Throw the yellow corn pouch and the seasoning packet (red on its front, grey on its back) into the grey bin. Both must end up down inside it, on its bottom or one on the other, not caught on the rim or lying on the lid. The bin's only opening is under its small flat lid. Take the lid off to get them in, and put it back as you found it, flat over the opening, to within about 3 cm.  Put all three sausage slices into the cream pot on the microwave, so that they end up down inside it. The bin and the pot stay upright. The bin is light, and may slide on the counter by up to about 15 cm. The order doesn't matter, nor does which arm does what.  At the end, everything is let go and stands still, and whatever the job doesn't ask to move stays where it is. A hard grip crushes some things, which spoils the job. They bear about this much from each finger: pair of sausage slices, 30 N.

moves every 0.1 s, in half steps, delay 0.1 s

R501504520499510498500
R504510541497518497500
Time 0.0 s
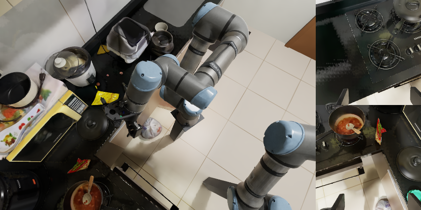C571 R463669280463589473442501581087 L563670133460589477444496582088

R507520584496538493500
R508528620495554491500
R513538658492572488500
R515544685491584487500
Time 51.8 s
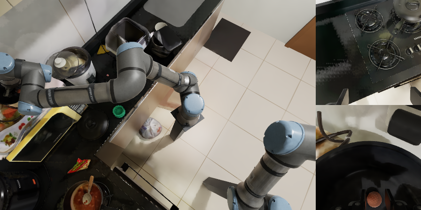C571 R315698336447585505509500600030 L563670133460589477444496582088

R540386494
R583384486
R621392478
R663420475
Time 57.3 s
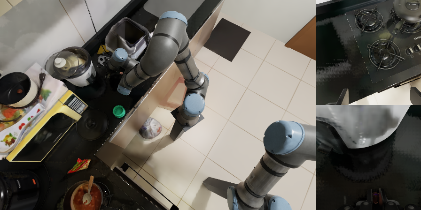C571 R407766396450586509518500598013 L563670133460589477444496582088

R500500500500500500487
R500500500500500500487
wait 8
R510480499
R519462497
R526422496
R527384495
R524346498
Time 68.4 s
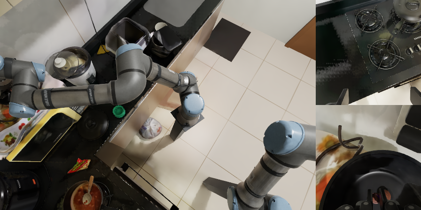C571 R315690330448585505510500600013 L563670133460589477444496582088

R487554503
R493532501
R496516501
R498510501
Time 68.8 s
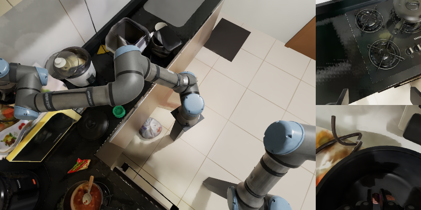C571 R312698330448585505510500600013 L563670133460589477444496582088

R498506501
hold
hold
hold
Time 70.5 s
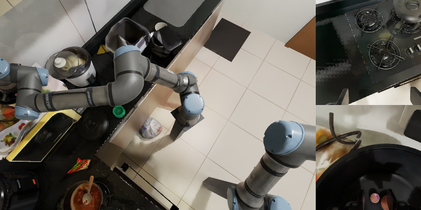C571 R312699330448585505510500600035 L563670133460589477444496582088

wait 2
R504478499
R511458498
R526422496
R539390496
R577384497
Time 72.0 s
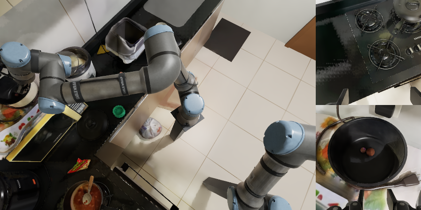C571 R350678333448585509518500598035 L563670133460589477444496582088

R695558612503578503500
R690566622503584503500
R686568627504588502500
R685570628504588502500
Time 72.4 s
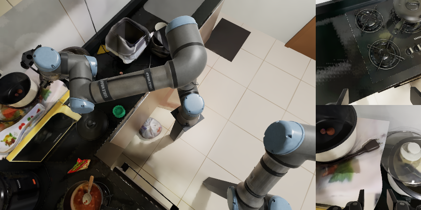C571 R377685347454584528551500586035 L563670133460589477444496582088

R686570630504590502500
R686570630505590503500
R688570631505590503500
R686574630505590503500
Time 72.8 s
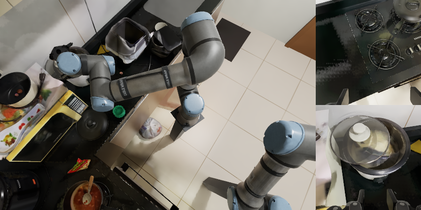C571 R396692360465584542576499565035 L563670133460589477444496582088

R683578630504590505500
R670600623503582503500
R656620619503576503500
R626650606501562502500
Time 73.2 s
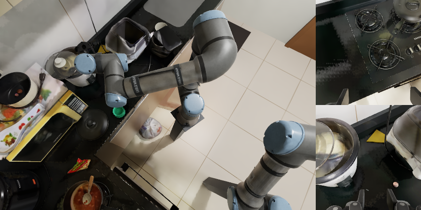C571 R419703377483582554595500530035 L563670133460589477444496582088

R600674594503550500500
R567696577503534500500
R542712564502522499500
R525712553502512499500
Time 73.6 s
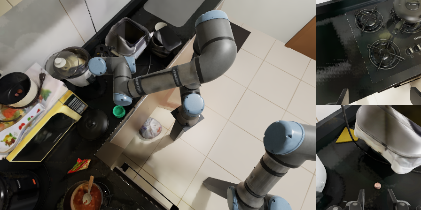C571 R429720387493582557599500512035 L563670133460589477444496582088

R515706545
R510676536
R508648530
R507602520
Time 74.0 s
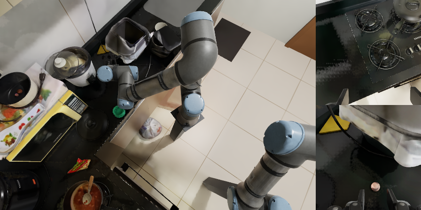C571 R431744392495582557600500509035 L563670133460589477444496582088

R506564513
R505536509
R504520505
R504512505
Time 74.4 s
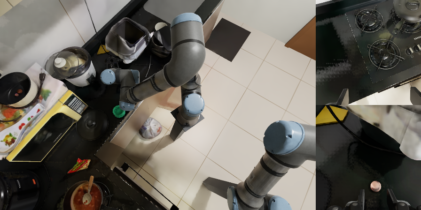C571 R431753394495582557600500508035 L563670133460589477444496582088

R503508503
R503506503
R503502503
R501500502
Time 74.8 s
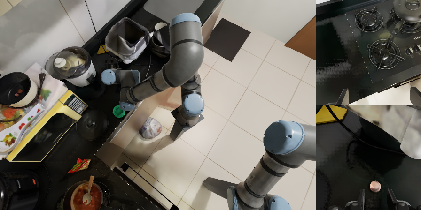C571 R432755394495582557600500508035 L563670133460589477444496582088

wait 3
R499516508
R500532518
R501550531
R501564538
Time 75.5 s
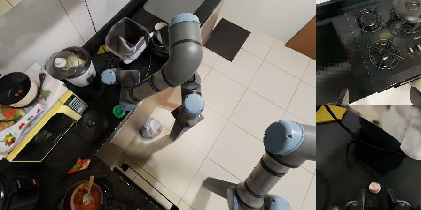C571 R432757396495582557600500508035 L563670133460589477444496582088

R502560536
R499554530
R500544521
R499538517
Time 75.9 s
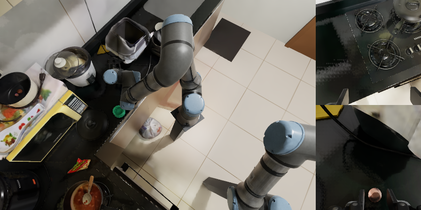C571 R432764400495582558600500508035 L563670133460589477444496582088

R499528511
R501518507
R500510503498500501485
R500506500498500501485
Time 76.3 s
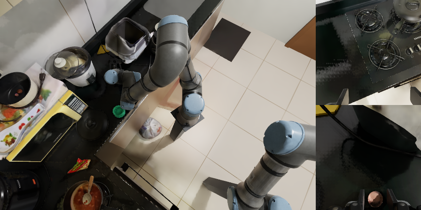C571 R432766401495582558600500508035 L563670133460589477444496582088

R500504500498500501485
hold
hold
hold
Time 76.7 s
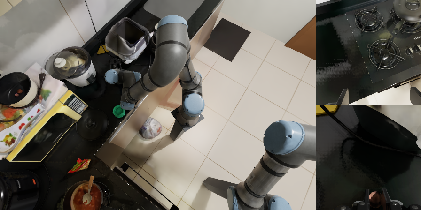C571 R432767401495582557600500508020 L563670133460589477444496582088

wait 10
R499480490
R500460482
R500416476
R501378473
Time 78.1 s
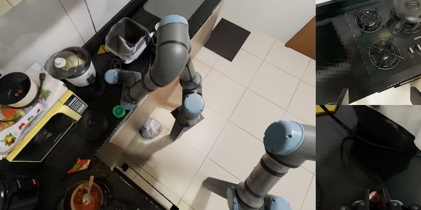C571 R432765400496582557600500508020 L563670133460589477444496582088

R499338477
R498308483
R500288487
R499276490
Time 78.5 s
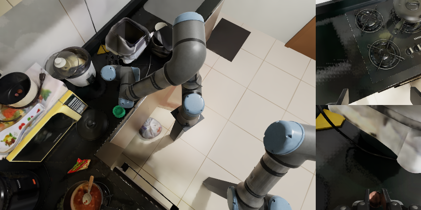C571 R432746398496582557600500508020 L563670133460589477444496582088

R491272484501494502500
R479272476500488500500
R452286454500474500500
R428300435500462500500
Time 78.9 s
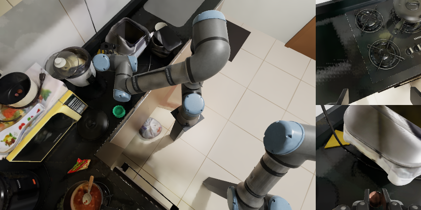C571 R430719396494582557599500511020 L563670133460589477444496582088

R395334409499446498500
R370362390499434498500
R350392373499426498500
R338412362497420500500
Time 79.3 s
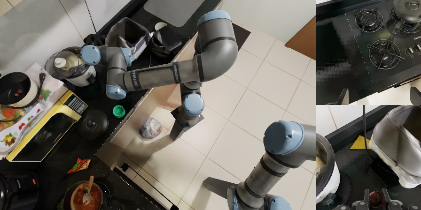C571 R420701387484582554596499530020 L563670133460589477444496582088

R330428356497416500500
R326434354496414498500
R325438353499414498500
R325440353499414498500
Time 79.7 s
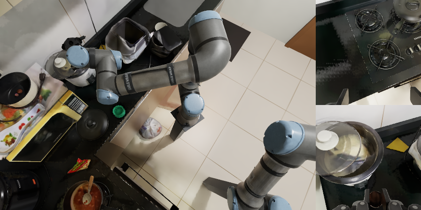C571 R400692370467583545580499560021 L563670133460589477444496582088

R324440351499412498500
R325440350499412498500
R324442351497414500500
R323442354497414500500
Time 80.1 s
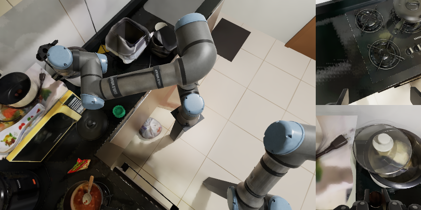C571 R377684351454584528550499587021 L563670133460589477444496582088

R314450370497422500500
R304458384497430500500
R292472415499446498500
R284486443499458498500
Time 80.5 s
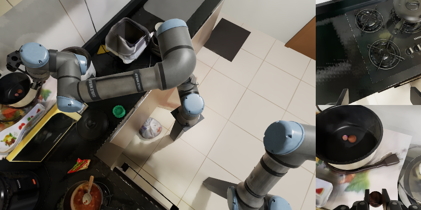C571 R354679335448585511520500598021 L563670133460589477444496582088

R278500473500474500500
R278510494500484500500
R300532504500492500500
R322552511
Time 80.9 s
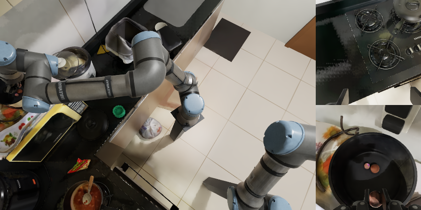C571 R327678332447585505510500600021 L563670133460589477444496582088

R367582512
R403606510
R436612508
R454608505
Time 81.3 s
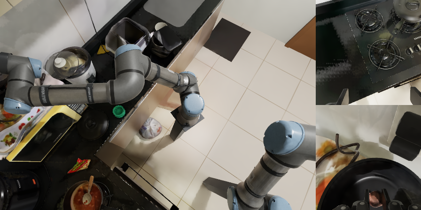C571 R312688333448585505509500600021 L563670133460589477444496582088

R471578504
R484554503
R491532502
R496518501
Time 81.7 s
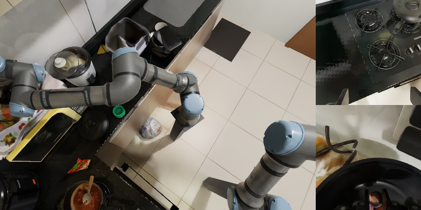C571 R309697333447585505509500600021 L563670133460589477444496582088

R497510503
R498506501
hold
hold
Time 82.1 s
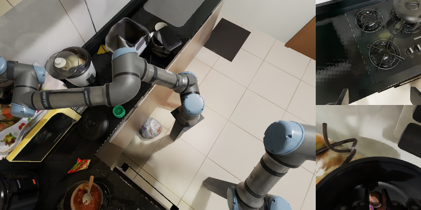C571 R308698333447585505509500600021 L563670133460589477444496582088

hold
hold
hold
R500498500500500500515
R500498500500500500515
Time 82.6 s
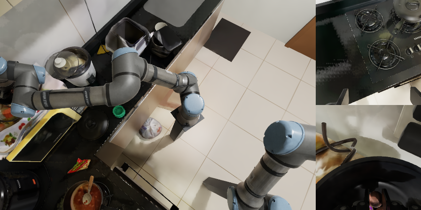C571 R308698333447585505509500600021 L563670133460589477444496582088

R500498500500500500515
R500498500500500500515
hold
hold
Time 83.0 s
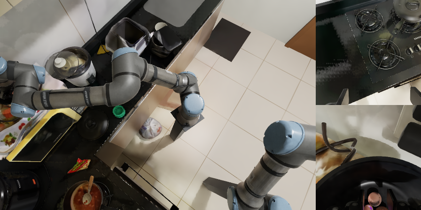C571 R308698333447585505509500600035 L563670133460589477444496582088

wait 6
R506482500
R510462499
R524424498
R534390497
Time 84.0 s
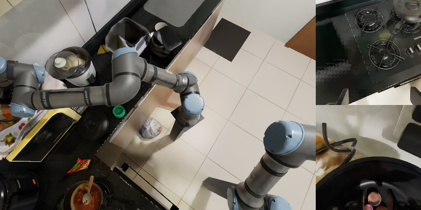C571 R309697333448585505509500600035 L563670133460589477444496582088

R573378493
R607382489
R649406482
R681432481
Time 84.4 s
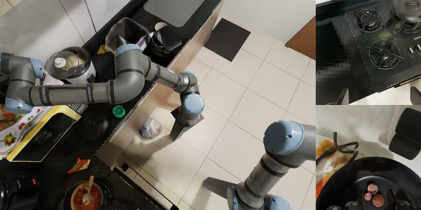C571 R316685333448585505509500600035 L563670133460589477444496582088

R698456463502496499524
R708474447502490496524
R695492413503482492524
R683504384504474486524
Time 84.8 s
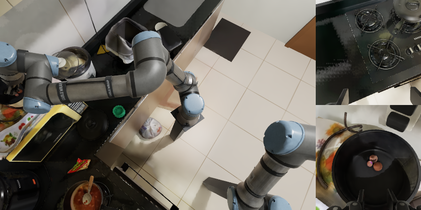C571 R341678328449586504507499600049 L563670133460589477444496582088

R657516354506464482511
R634524331507458478500
R617530314509454474500
R605534306511450472500
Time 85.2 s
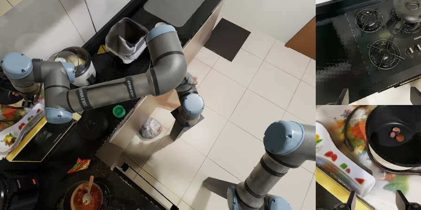C571 R359681310455589499492497600060 L563670133460589477444496582088

R598536302509450471500
R597536300509448471500
R595540299509448471500
R594540300509448471500
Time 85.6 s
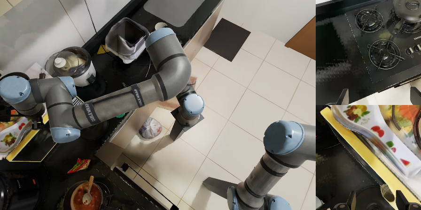C571 R369685290466594495473495596060 L563670133460589477444496582088

R594560305509450471500
R592576312509450471500
R587606332509454474500
R585630350509456477500
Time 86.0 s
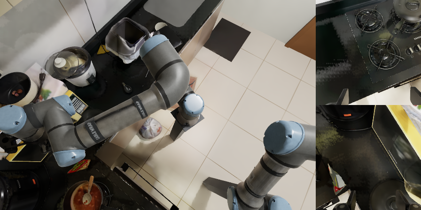C571 R380692266479597493453496588060 L563670133460589477444496582088

R576646376507462481500
R568656399506466482500
R555638420505474485500
R546618440504480489500
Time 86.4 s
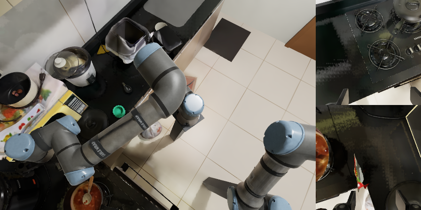C571 R390710249490599493438499578060 L563670133460589477444496582088

R531582460503486492500
R520552475502492496500
R511528485500494497500
R506514492
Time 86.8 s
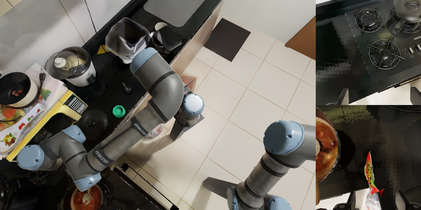C571 R393719245493600494434500575060 L563670133460589477444496582088

R505508496
R503504497
R503502497
hold
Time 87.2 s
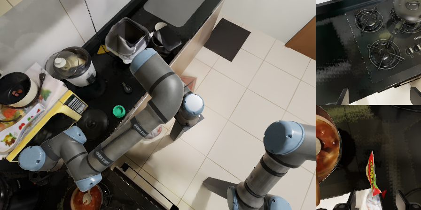C571 R393720244493600494433500574060 L563670133460589477444496582088

hold
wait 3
R493516495505502496500
R489534491508502493500
R484564482509502489485
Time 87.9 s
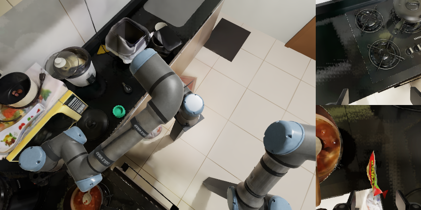C571 R393721244494600494433500574060 L563670133460589477444496582088

R480588477512500487485
R483602480509500489485
R488612486508500493490
R492606494505500496500
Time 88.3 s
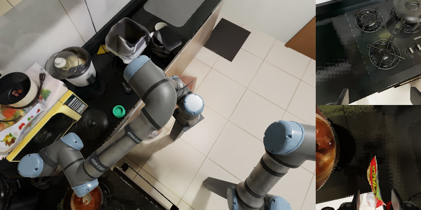C571 R392730242499600498433500575046 L563670133460589477444496582088

R495600497
R497574500
R500550500
R500528500502500499460
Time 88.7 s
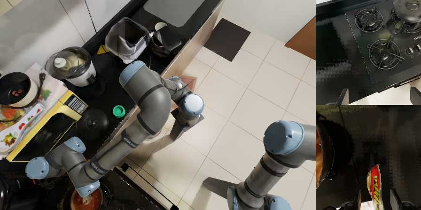C571 R391741241500600500433500575045 L563670133460589477444496582088

R500514500502500499460
R500508500500500500460
R498504501
R498502501500500500468
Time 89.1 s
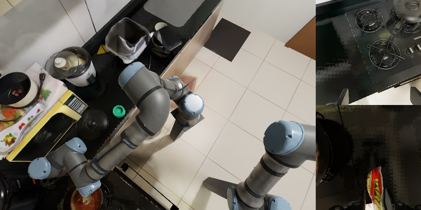C571 R391744241500600500433500575023 L563670133460589477444496582088

R498502501500500500484
R498500501500500500489
R500500503500500500490
R498500501500500500491
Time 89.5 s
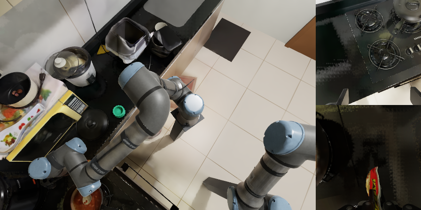C571 R391744241500600500433500575009 L563670133460589477444496582088

R500500500500500500491
R500500500
R500500500
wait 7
R504478505501502502492
R506458510501504502492
R514414519503510503492
R519374528504514505492
R528340547505518506492
R536318564505522506492
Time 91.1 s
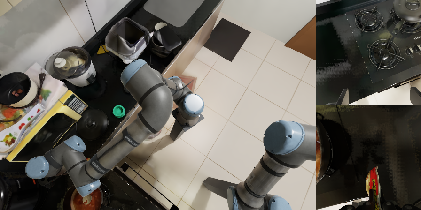C571 R393734244499600502437498577008 L563670133460589477444496582088

R548326599507526508492
R556338629508530509492
R562372663509534511492
R569402686509534511492
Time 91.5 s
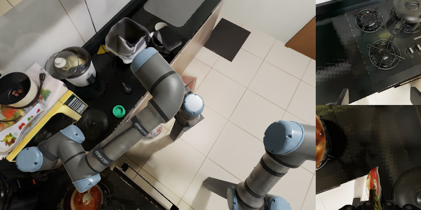C571 R397716253497600504444495583008 L563670133460589477444496582088

R572430702509536511492
R572448712509534511492
R574460717509534511492
R575468718509534511492
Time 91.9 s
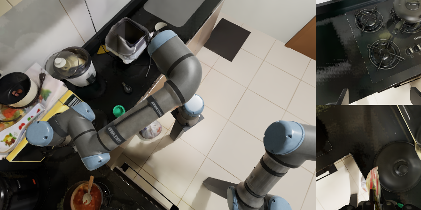C571 R405707277494599509457489590008 L563670133460589477444496582088

R575470718509534511492
R573472719509534511492
R573474719509534511492
R573474719509534511492
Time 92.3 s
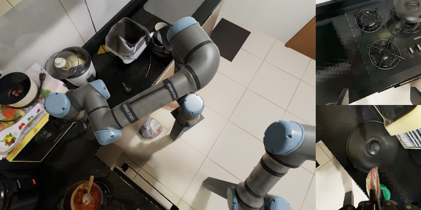C571 R415703306491598515472483595008 L563670133460589477444496582088

R575474718508534509492
R575474718508534509492
R575474718508534509492
R575474718509534511492
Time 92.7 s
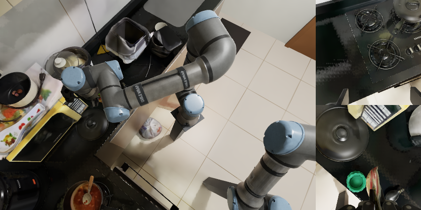C571 R423700333490598520487479597008 L563670133460589477444496582088

R575472718509534511492
R575472718509534511492
R575472718509534511492
R575472718509534511492
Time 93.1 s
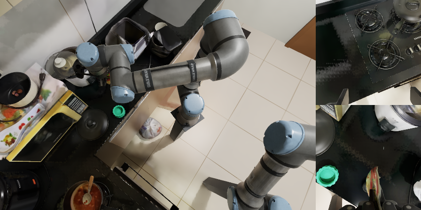C571 R431697356489596524500476597008 L563670133460589477444496582088

R573474719509534511492
R572476721511534509492
R569478721511536509492
R566480723512538511492
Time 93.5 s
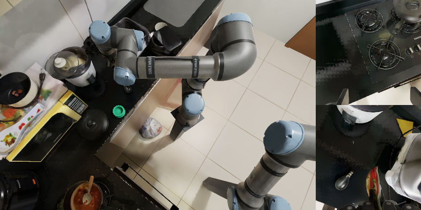C571 R439694382489595529515472595008 L563670133460589477444496582088

R559486724513542512492
R553490726512544514492
R542502728513550515492
R532512729516556515492
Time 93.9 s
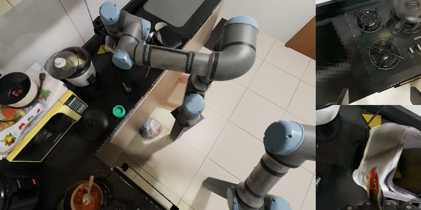C571 R446693409490593536532469590008 L563670133460589477444496582088

R520530713516554515492
R513546698516552515492
R507572658512542511492
R505594622508530509492
